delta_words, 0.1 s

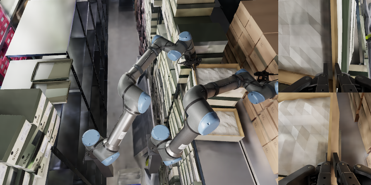R 732 1108 827, -13 76 63, 99 13 5, 7. L 410 1113 989, 40 92 -7, -92 40 4, 12. Camera 1449, 0 82 57, 100 0 0

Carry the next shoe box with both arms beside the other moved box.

R up 8 near 2 tipaway 0 close 7 L up 8 near 3 tipaway 0 close 12
